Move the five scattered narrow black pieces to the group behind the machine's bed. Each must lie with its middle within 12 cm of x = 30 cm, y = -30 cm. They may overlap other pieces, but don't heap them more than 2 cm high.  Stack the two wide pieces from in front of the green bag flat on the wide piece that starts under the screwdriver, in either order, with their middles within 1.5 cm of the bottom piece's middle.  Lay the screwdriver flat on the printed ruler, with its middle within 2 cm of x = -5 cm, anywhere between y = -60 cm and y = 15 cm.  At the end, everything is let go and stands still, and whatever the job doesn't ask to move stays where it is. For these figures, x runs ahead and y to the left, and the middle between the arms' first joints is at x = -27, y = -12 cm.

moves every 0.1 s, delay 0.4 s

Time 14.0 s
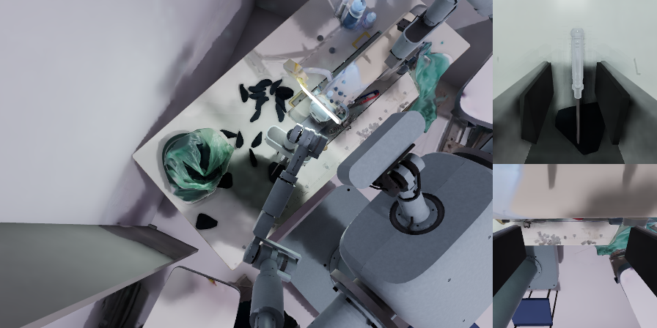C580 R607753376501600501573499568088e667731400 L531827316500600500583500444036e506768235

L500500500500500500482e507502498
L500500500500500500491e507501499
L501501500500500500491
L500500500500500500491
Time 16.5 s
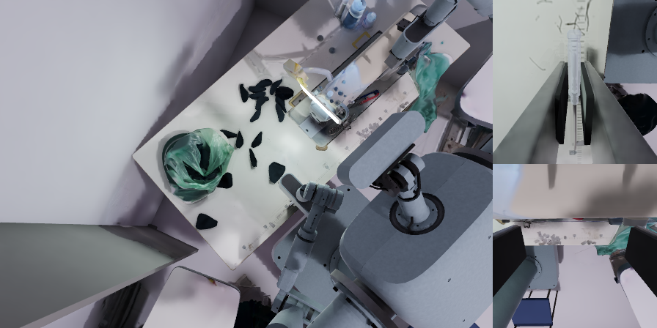C580 R607753376501600501573499568088e667731400 L540825275500600499569499428009e527783200

L500506500
L500512500
L500511499
L500507499
L500505500e511499497
L500502500500500500514e511499498
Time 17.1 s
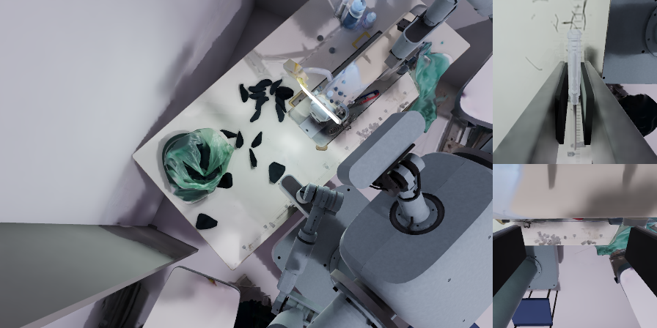C580 R607753376501600501573499568088e667731400 L540826277501600500569500428009e527783198

L501501498499500500513
L500500500500500500505
hold
hold
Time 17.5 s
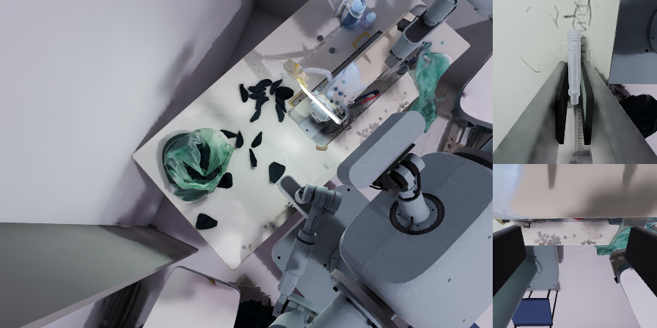C580 R607753376501600501573499568088e667731400 L539828276500600499569500427013e528783197

hold
L500491499
L500482500
L498472495499497500540
L496466488499495500540
L496464488500494499540
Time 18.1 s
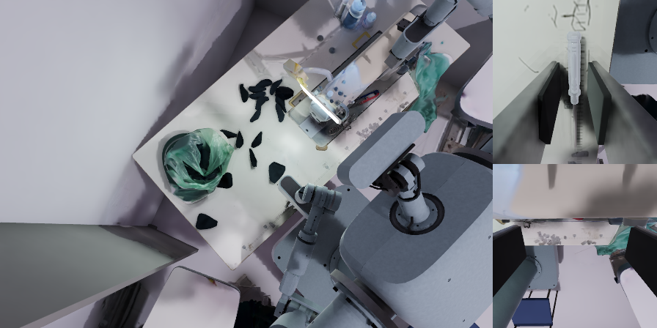C580 R607753376501600501573499568088e667731400 L539828276500600499569499428022e529783197

L496463487499494499524
L496463487499494499509
L496463487499494500500
L498478494500497500500
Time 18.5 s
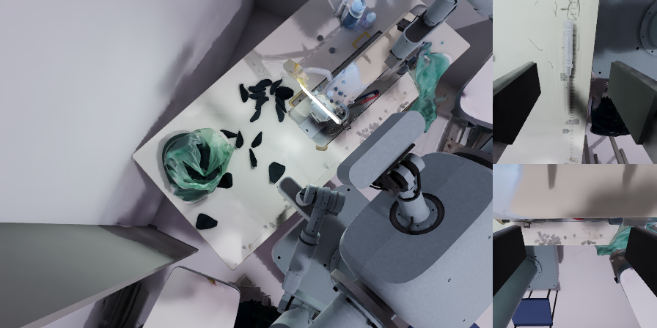C580 R607753376501600501573499568088e667731400 L538816272500600498572498431067e531782200

L501495501
hold
hold
hold
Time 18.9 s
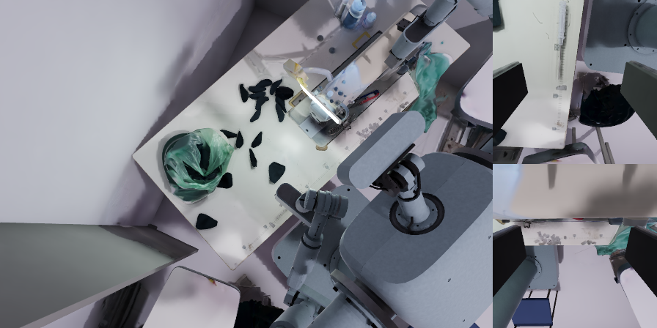C580 R607753376501600501573499568088e667731400 L537801266501600496578496437083e535781205

L496503501499499500500e498501499
L486511500499497500500e492503496
L472521500498494500500e483505490
L458529498497492500500e475506487
L445533497498490500500e469507484
L435534495498487500500e466506482
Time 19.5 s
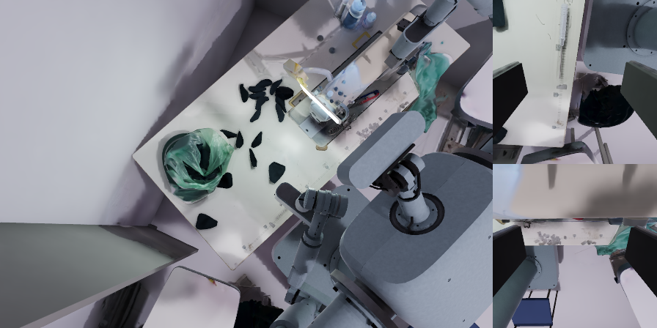C580 R607753376501600501573499568088e667731400 L535801267502600495579496438083e535780206

L427531492499485501500e464504482
L421527489501485501500e464502481
L421521487502485502500e466500481
L426514487503485503500e469499484
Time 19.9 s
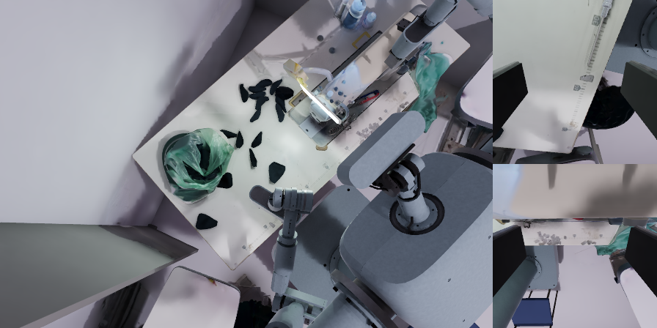C580 R607753376501600501573499568088e667731400 L517813266504600493586493450083e524783200

L435509487503487502500e474498486
L451504489502490502500e481498491
L471501493501495501500e489499495
L488501497e496499497
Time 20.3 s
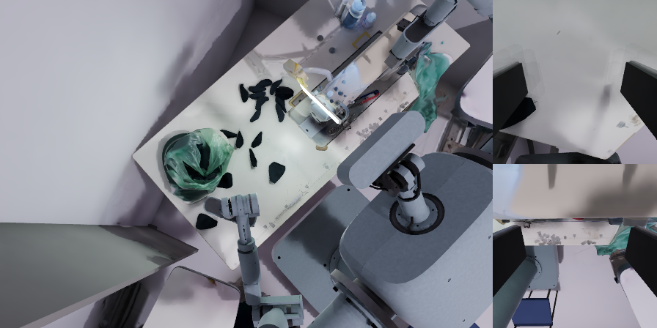C580 R607753376501600501573499568088e667731400 L485824262503600496595496470083e510784192

L497500500
hold
hold
hold
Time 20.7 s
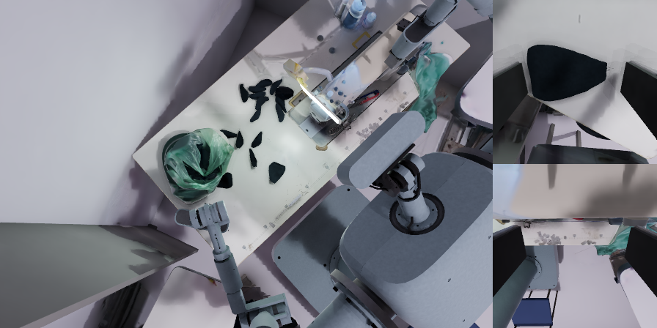C580 R607753376501600501573499568088e667731400 L466826257501600499598499481083e503783188

L500501500
L499502500
L499502500
L499502500
L499502500
L499502500
L499502500
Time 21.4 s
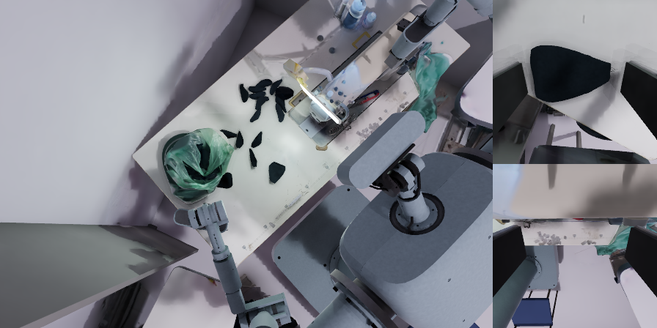C580 R607753376501600501573499568088e667731400 L466827258501600499598498481083e502783188

L500502500
L500503500e507501501
L500503500e508501502
L501503500
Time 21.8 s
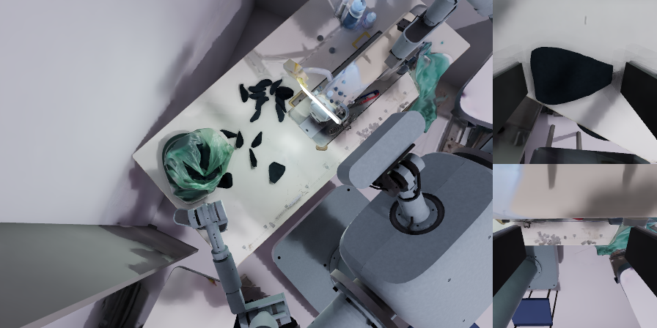C580 R607753376501600501573499568088e667731400 L466828258501600499598498481083e503783188

L501503500
L500502500
L500502500
L500503500
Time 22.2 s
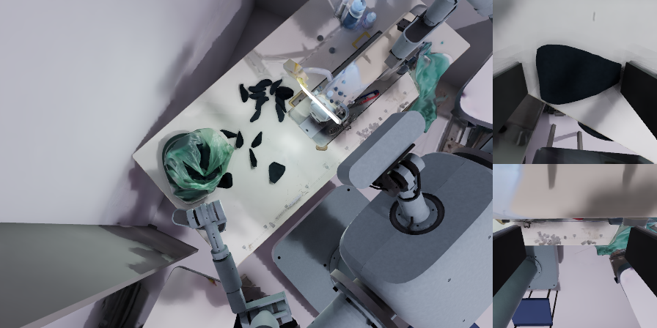C580 R607753376501600501573499568088e667731400 L464828258501600499598499482083e503783189

L500500500
L500500500
L501500500
hold
L501499499
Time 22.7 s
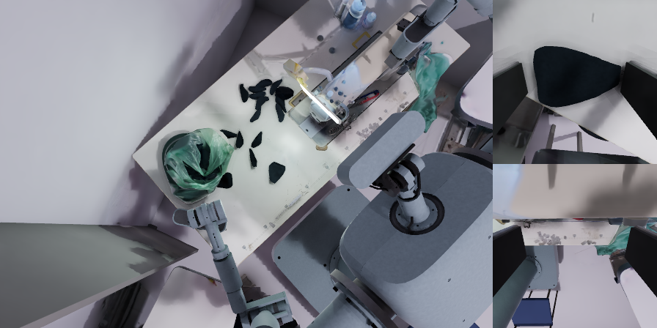C580 R607753376501600501573499568088e667731400 L465829258501600499598499482083e504783188

hold
L500500500500500500495
L500500500500500500495
L500500500500500500491
L500500500500500500491
L500500500500500500491
L500500500500500500491
L500500500500500500491
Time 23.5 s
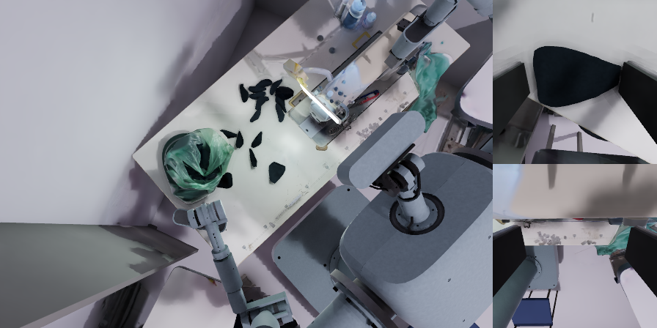C580 R607753376501600501573499568088e667731400 L465829258501600499598499482077e504783188

L500500500500500500491
L500500500500500500495
L500500500500500500495
L500493500500500500495
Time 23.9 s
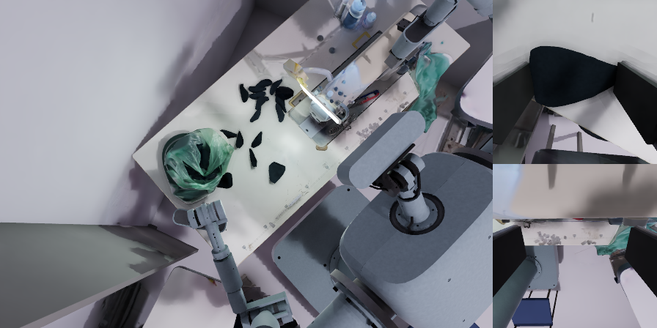C580 R607753376501600501573499568088e667731400 L465829258501600499598499482070e504783188

L500486500500500500506
L510475508501508500500
L520466516501516499500
L513479512501510499500
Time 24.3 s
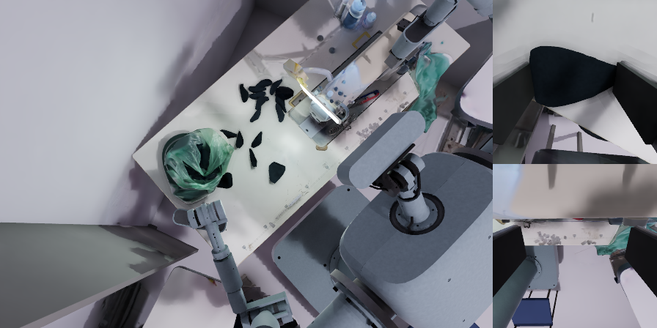C580 R607753376501600501573499568088e667731400 L465828257501600499598499482069e504783189

L501495504
hold
hold
hold
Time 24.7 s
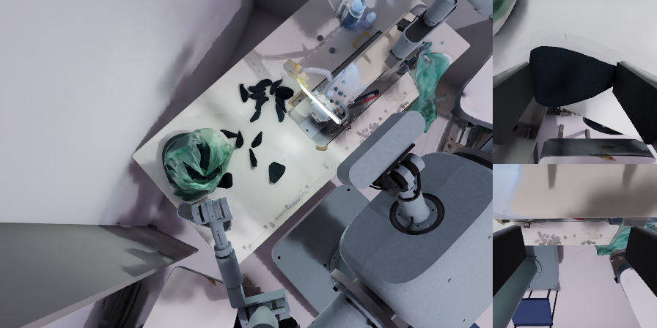C580 R607753376501600501573499568088e667731400 L470818261502600499595498469069e502783193

L504501505500503500500e501500502
L516503517500512499500e501499509
L531506531501524498500e501498516
L543506543502533498500e502497523
L554506549501540498500e503495530
L560505548501543499500e503493532
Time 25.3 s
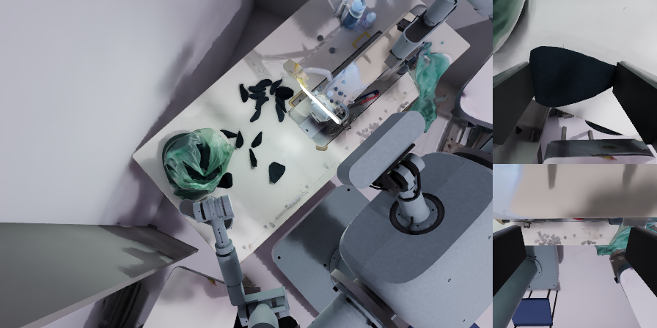C580 R607753376501600501573499568088e667731400 L472818263502600499593497464069e502782196

L563504545502545501500e504492532
L563504540502545502500e505491532
L557503532501541502500e505490530
L547502524501535503500e505491526
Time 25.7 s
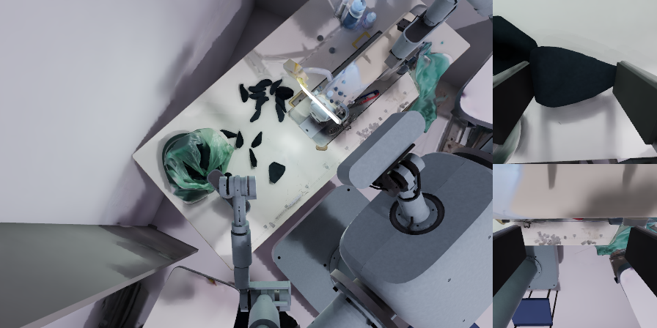C580 R607753376501600501573499568088e667731400 L491821281505600499562496421069e502781205

L535501517501527503500e504493520
L520501509500515502500e503495512
L507500504500505501500e501498505
hold
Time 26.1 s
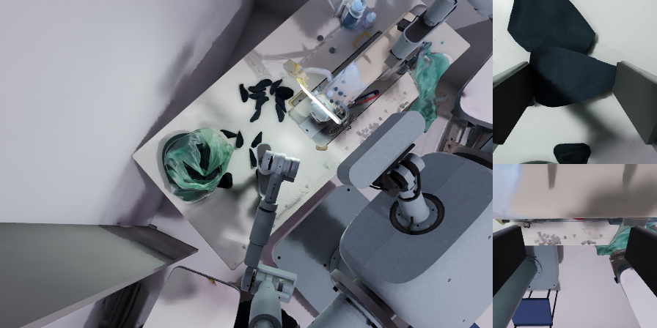C580 R607753376501600501573499568088e667731400 L516823297502600499502499400069e504777217

hold
hold
hold
L500506500
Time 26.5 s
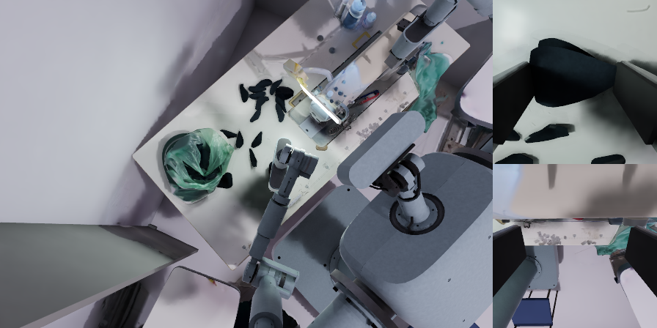C580 R607753376501600501573499568088e667731400 L524823300500600499482499402069e505776222

L500512500
L500511499
L500506499
L500504499e507502498
L500502500500500500514e507502498
L501501500500500499512
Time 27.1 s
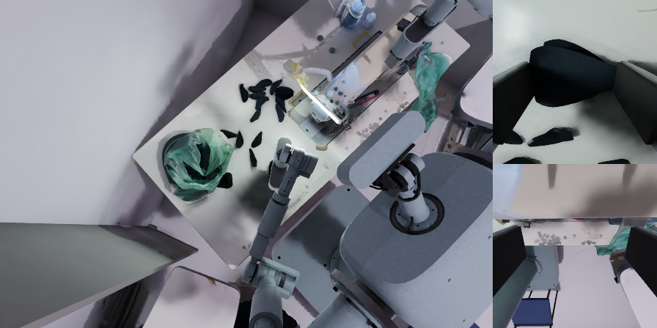C580 R607753376501600501573499568088e667731400 L525825302500600500482500402069e505776222

hold
hold
hold
hold
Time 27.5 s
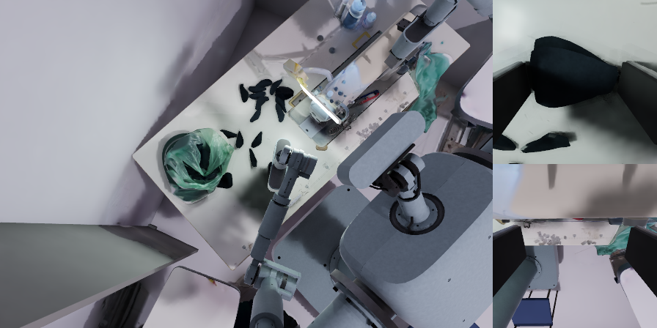C580 R607753376501600501573499568088e667731400 L524827301500600499482499402080e506776221

L500491500
L500482500
L488475498499507500495
L476469496498515500495
L484482498500509500494
L495496501501501500495
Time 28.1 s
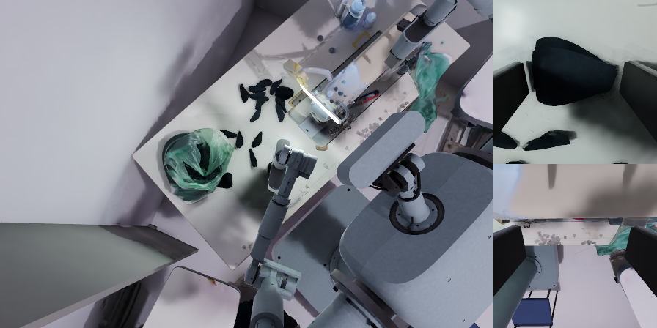C580 R607753376501600501573499568088e667731400 L524825301500600499482499402081e506776221

hold
hold
hold
L491503498499502500500e494500497
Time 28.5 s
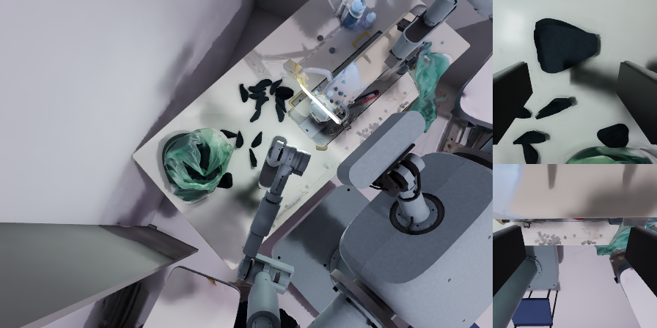C580 R607753376501600501573499568088e667731400 L518815300501600499469499405074e501774224

L467512492499506500500e477501487
L440519486500509500500e460501475
L425517483501510501500e451498469
L428511484502509501500e455495471
L449505489501506501500e470495481
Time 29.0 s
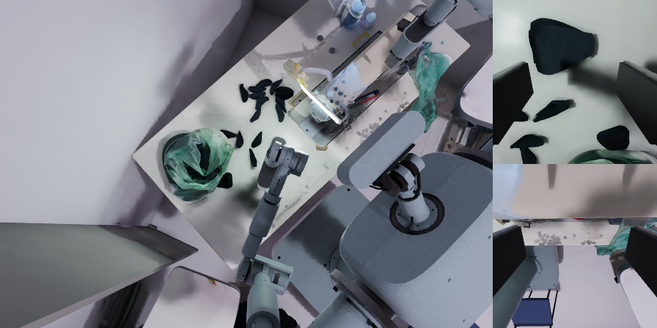C580 R607753376501600501573499568088e667731400 L516817299502600498466498406073e498774222

L479501495e488497493
L496500500
hold
hold
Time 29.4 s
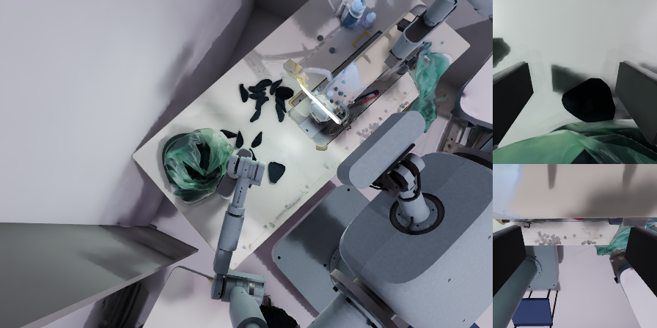C580 R607753376501600501573499568088e667731400 L488824292500600499453499412073e482773212

hold
L501506501
L502511502
L502509500
L501506499e512505499
L500507500e514506499
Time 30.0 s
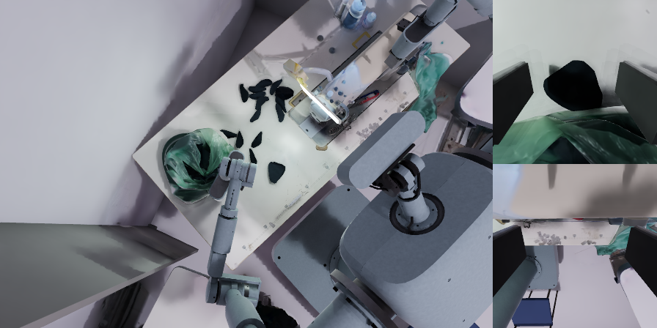C580 R607753376501600501573499568088e667731400 L484824292500600499452499412073e479773210

L502506500500500499495
L501503499500500500495
L500501500500500500491
L500501500500500500491
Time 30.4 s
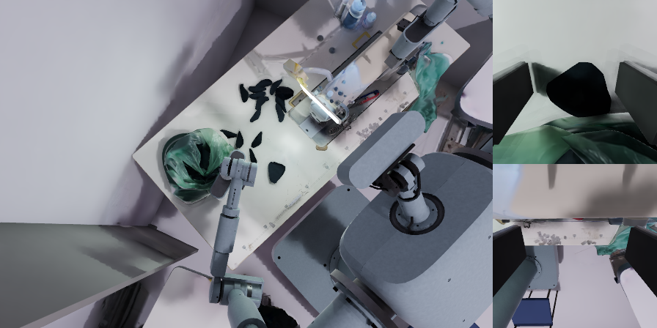C580 R607753376501600501573499568088e667731400 L485827293500600500452499412073e482774210

L500501500500500500491
L500500500500500500491
L500500500500500500491
L500500500500500500491
